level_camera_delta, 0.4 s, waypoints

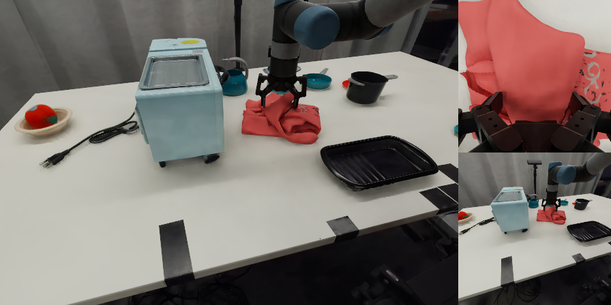R 146 349 661, 1 100 3, 99 0 -16, 85. Camera 405, -2 63 78, 100 3 0

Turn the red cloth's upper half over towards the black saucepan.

R501508499500501501500
